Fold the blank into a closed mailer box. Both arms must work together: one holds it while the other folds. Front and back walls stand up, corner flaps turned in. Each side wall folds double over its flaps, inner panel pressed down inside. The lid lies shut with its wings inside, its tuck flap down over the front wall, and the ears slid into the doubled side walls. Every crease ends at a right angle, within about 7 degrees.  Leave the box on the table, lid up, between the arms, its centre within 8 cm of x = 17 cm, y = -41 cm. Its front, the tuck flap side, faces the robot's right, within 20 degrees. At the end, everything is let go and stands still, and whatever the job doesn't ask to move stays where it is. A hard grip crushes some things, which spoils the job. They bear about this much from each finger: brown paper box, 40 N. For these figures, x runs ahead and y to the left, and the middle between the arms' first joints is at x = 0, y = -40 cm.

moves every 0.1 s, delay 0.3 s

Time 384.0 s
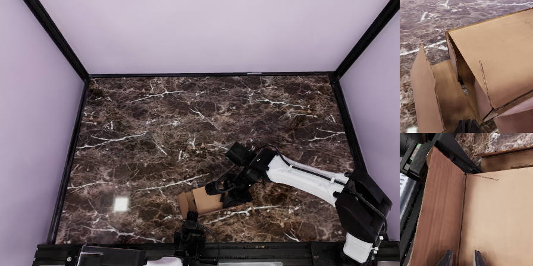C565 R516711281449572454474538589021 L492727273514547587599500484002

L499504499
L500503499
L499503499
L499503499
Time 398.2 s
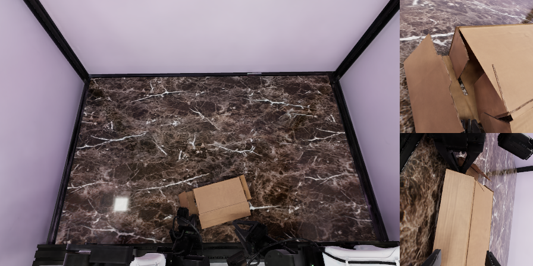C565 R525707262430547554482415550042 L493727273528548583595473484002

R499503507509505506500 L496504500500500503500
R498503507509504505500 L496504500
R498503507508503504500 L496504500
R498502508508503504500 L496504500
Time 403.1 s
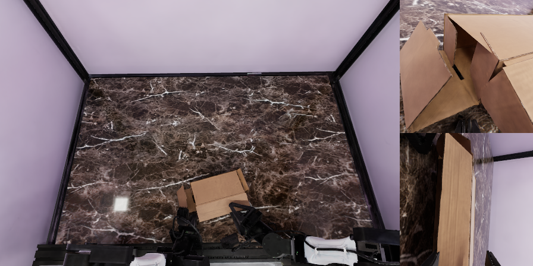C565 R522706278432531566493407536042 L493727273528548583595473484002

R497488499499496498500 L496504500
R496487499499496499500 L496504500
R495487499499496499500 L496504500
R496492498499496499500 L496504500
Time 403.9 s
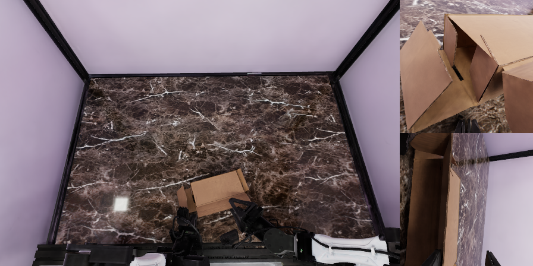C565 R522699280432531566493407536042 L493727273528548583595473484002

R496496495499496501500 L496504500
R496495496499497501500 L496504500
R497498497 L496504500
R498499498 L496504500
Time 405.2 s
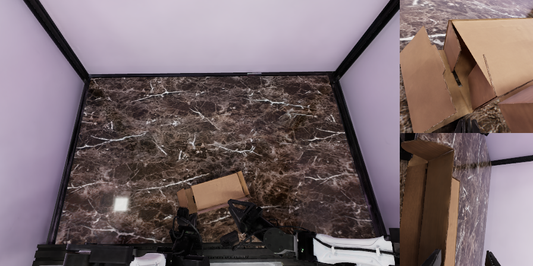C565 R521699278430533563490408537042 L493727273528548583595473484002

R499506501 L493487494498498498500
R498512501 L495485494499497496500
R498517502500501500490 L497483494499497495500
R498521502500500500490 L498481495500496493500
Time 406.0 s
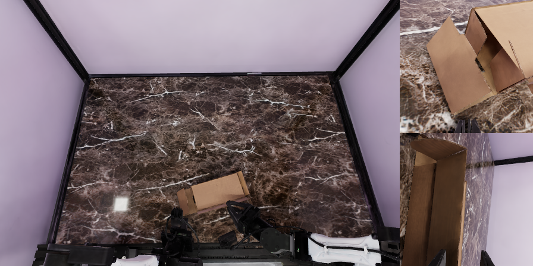C565 R520703278431534563489408538032 L484727269523560577597483485002

R505516487 L497459504486490493534
R505516485 L498455508482488494509
R507519486 L497453512478486497505
R508520489500503501500 L494454512475486500500
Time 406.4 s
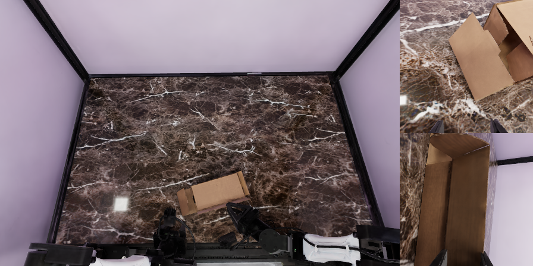C565 R520708277430533563489408537031 L477723267517569570598486490044

R508517493499504502500 L497460514470487503500
R507515495499504503500 L502465517466487505500
R507512497499504503500 L509472518466489506500
R507511499499503502500 L514479518467492507500
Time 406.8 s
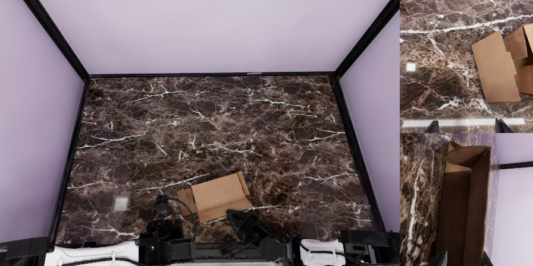C565 R520713272429534562487408536031 L472713270504587549599490511049

R507508500499503502500 L529497516475496505500
R507506500499503502500 L544508518482498503500
R507506500499503502500 L541508515493501499500
R507506500 L532501515501502496500
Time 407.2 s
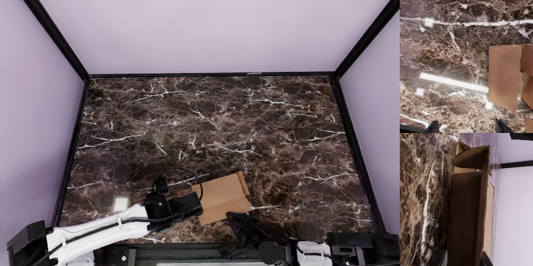C565 R521716272430533563489408536031 L473708275490599512596506527049

R507507500 L519492514506501494500
R507506500 L517488517509501493500
R506506500 L518488519510501493500
R503503500 L518488520511501493500
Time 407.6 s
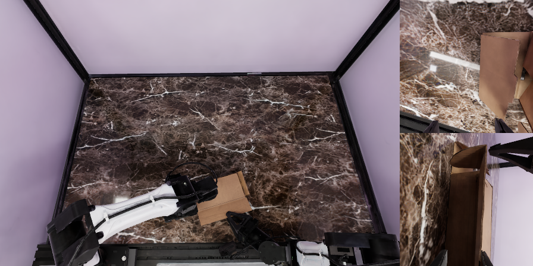C565 R521715272430532563491407536031 L479713274485599497595515526049

L518489520510501493500
L514491517509501495500
L509494513507500496500
L505497508505500498500
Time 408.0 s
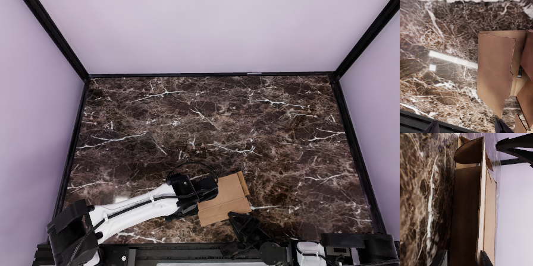C565 R522717272431533564491408537031 L481712276487599499596513526049

L502498504
hold
hold
hold
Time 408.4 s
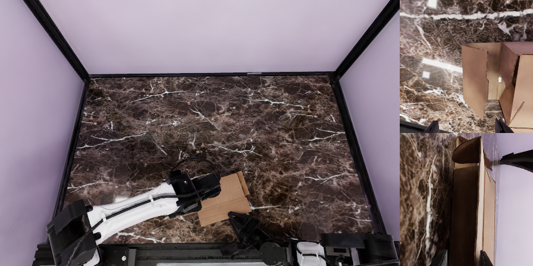C565 R522717272431532564492408537031 L483711279490599505596508526049

hold
L500500498
L500501498
L500501498
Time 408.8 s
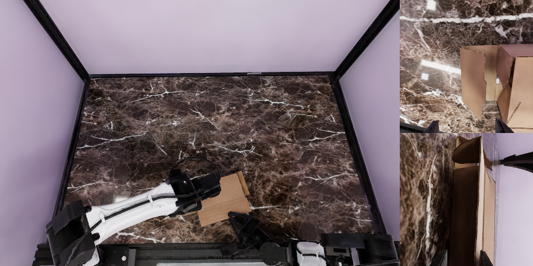C565 R522717272431532564492408537031 L483710280491599506596507526049

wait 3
L500508497
L501515496499498500500
L501520496
L499526495
L497528495
L497528495
L495525495498499502500
L492524494498499503500
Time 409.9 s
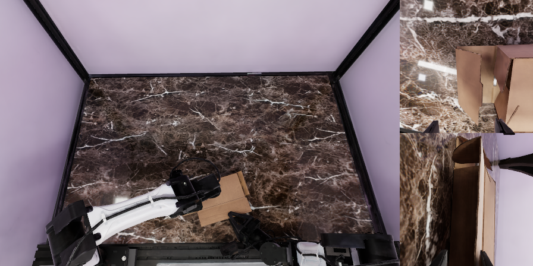C565 R522717272431532564492408537031 L484713280493599507596505527049

L488519493497499504500
L486514493497499504500
L485509492498499503500
L484506492498499502500
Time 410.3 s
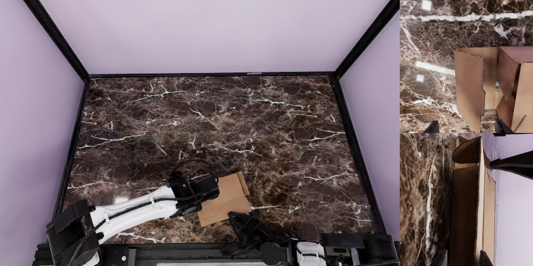C565 R522717272431532564492408537031 L483716279493599508596505527049

L484504492
L485502493
L485504494
L484506494
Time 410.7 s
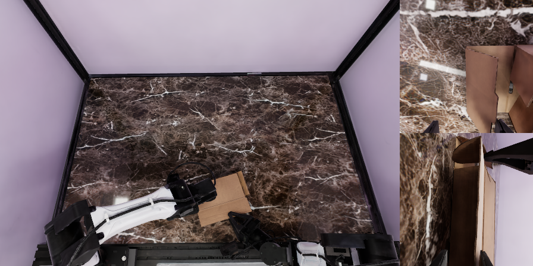C565 R522717272431532564492408537031 L480717278491599507596507527049

L489509495
L495511497
L497510498
L496510498
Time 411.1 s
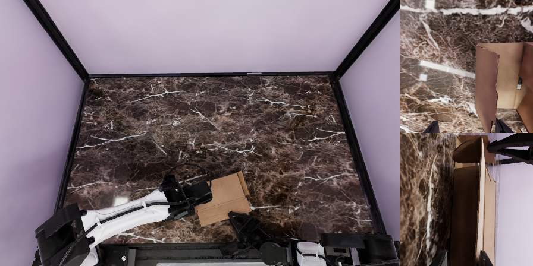C565 R522717272431532564492408537031 L478717276492599507596506527049

L495510497498499502500
L495510497498499503500
L494510497498499503500
L494510497498499503500
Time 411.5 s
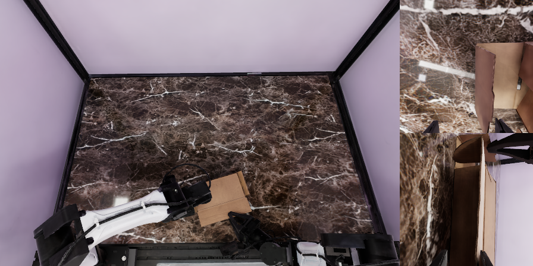C565 R522717272431532564492408537031 L478717277493599508596505527049

L494510497498499503500
L495509497498499503500
L497506498
L498504499
hold
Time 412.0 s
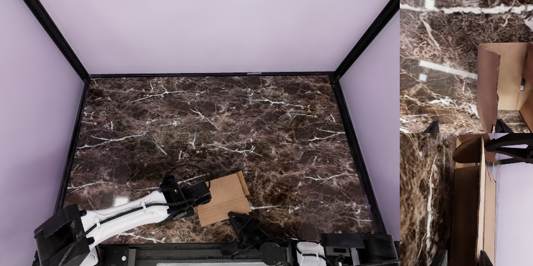C565 R522717272431532564492408537031 L477718276491599507596506527049

hold
hold
hold
L502504500
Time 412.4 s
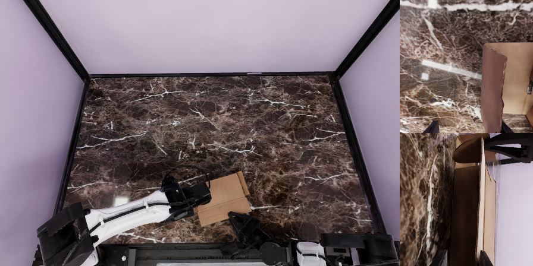C565 R522717272431533564492408538031 L477719276490599506596508527049

L504509500
R499496506500500500512 L505513500
R497492512500501500512 L505516499
R497490516500501500508 L506515498
R496488519 L506513498
R496487518 L506512499
R495487516 L505510499
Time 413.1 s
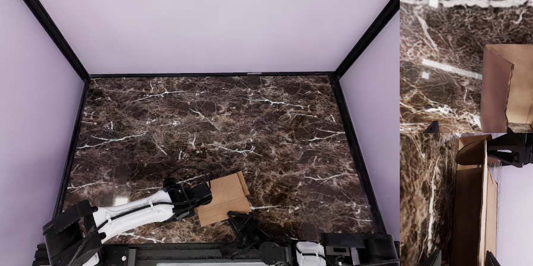C565 R522717273431534564490408538042 L477724276489599505596509528049

R496487514 L505510499
R496486513 L504510498
R497487509 L504507498
R497488506 L503506498
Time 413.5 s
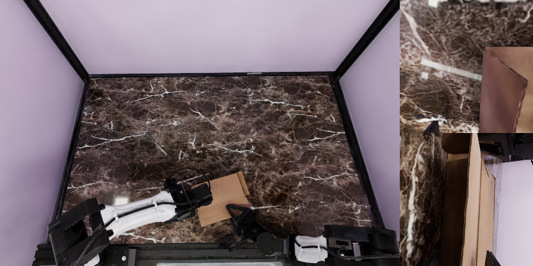C565 R521716278432535565490408538042 L478727276489599505595509528049

R498490504 L502506497
R498489503 L502506497
R499489504501501503500 L502506497
R499489504501501503500 L502506497
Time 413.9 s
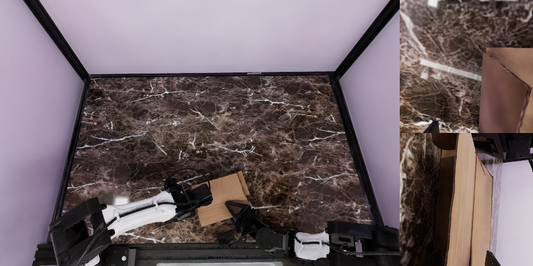C565 R520716279431535564489408538042 L478727276490599505595509528049

R499489504501501503500 L502506497
R499493503 L502506497
R500497501 L502506497
L502506497
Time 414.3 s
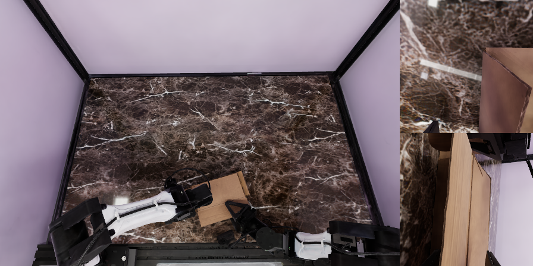C565 R520714280431534564490408538042 L478727276489599505595509529049

L502506497
L502506497
L502506497
R500500502 L502506497
R499499505 L502506497
R499498507 L502506497
R498497507 L502506497
R497496505 L502506497
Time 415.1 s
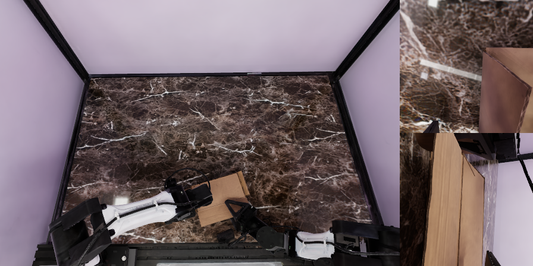C565 R520713281431533565491408538042 L478727276489599505595509529049

R497495503 L502506497
R498493502 L502506497
R498492502 L502506497
R498492501 L502506497
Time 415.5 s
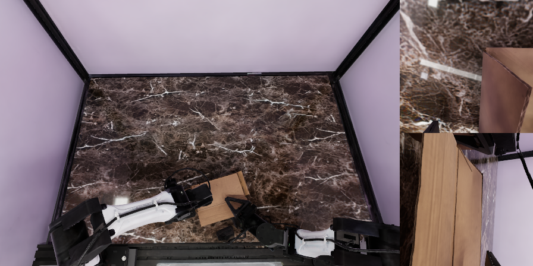C565 R520712283431533565492408538042 L478727276489599505595509529049

R498493501 L502506497
R499494501 L502506497
R499492501 L502506497
R498491502 L502506497
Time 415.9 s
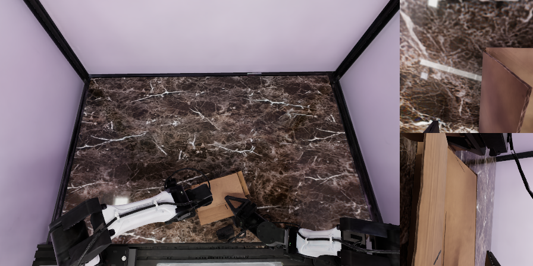C565 R519710283431532565492408538042 L478727276489599505595509529049

R498490503 L502506498
R498490504 L502506497
R498490505 L502506497
R498490505 L502506497
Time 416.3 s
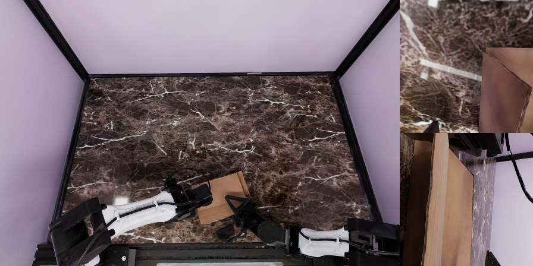C565 R519708283431533565492408538042 L478727276489599505595509529049

R497489506 L502506497
R497490506 L502506497
R497490506 L502506497
R498493504 L502506497
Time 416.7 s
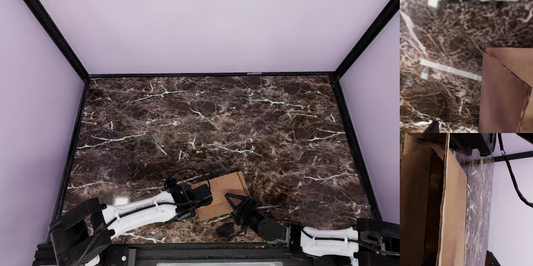C565 R519705285431532565492408538042 L478727276489599505595509529049

R498496502 L502506497
R499498501 L502506497
R499498501 L502506497
R499498501 L502506497
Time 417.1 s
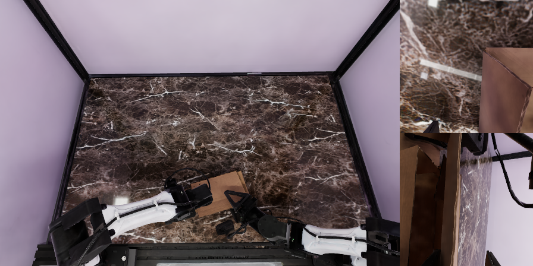C565 R519703286431533565492408538042 L478727276489599505595509529049

R499498500 L502506497
R498498500 L502506497
R499498500 L502506497
R499498500 L502506497
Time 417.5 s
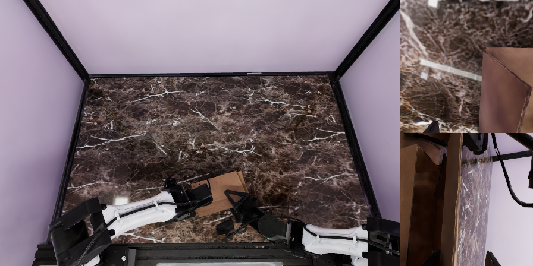C565 R519703286431533565491408538042 L478727276489599505595509529049

L502506497
L502506497
L502506497
L502506497
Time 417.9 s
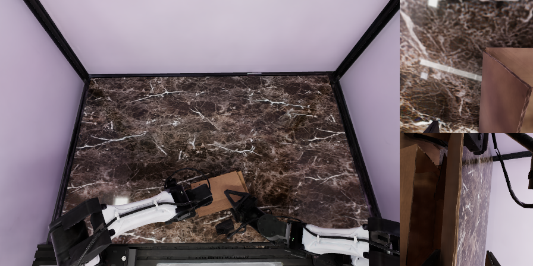C565 R519703287431533565491408538042 L478727276489599505595509529049

R499501499 L500500497500502499500
R500503499 L498495498500502498500
R500503499 L496488498501502496500
R500503499 L495482499502502494500
R500503499 L492476500503502493500
R500503499 L491471503504502492500
R500503499 L490474505506502490500
R500504499 L487480506507502490500
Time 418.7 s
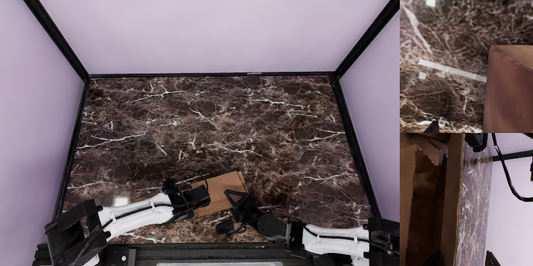C565 R519702287431533565491408538042 L476727275492599506596506529049

R501506499 L485489506507502489500
R502506500 L487494507508502488500
R502505500 L494494510509502487500
R502503499 L500492512509503488500
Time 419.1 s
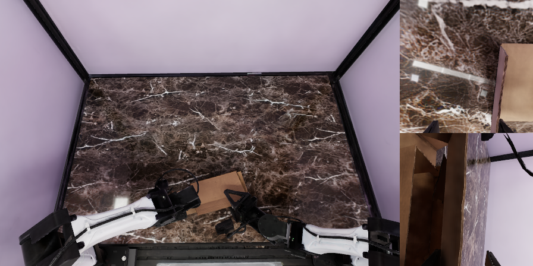C565 R518702287431532565493408537042 L471722274499600510595498530049

R502503499 L512482515510503487491
R502503499 L519473517511503486491
R502503500 L520471516510502486468
R502503499 L518473514509502487474
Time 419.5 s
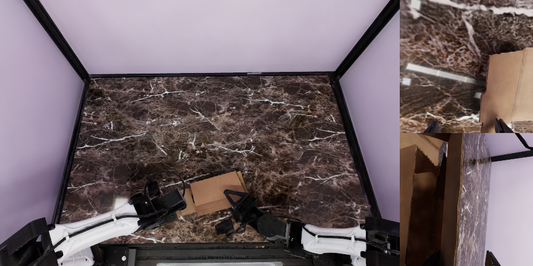C565 R518702287431532565492408537042 L467723275507599514595489530047

R501502500 L515476513508502488483
L514478512508502488500
L514477512508502487500
L515476511508502486500
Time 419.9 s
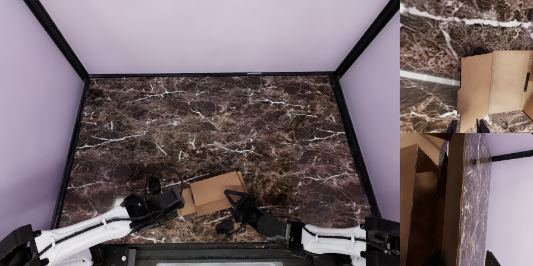C565 R519703287431532565492408538042 L471718277517597520593478529015

L516476512508502485500
L517477512509501485500
L516479512509501484500
L516480512510501484500
